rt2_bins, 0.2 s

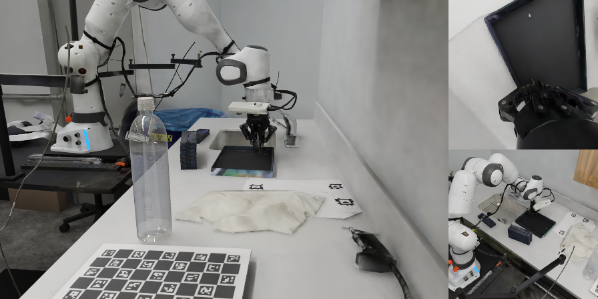R 624 -59 39, 2 2 -100, -91 41 -1, 17. Camera 635 -1264 387, -10 95 -28, 99 11 -1

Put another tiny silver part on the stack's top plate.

0 133 147 127 128 128 134 204
